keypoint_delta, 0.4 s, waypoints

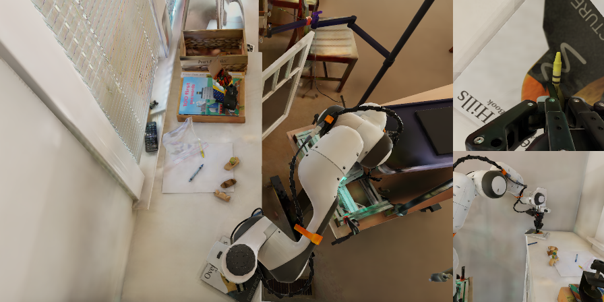R 27 1052 85, 0 100 0, 27 0 -96, 7. Camera 1080, 0 89 46, 100 0 0

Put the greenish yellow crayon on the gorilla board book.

R500500500496500515504500485
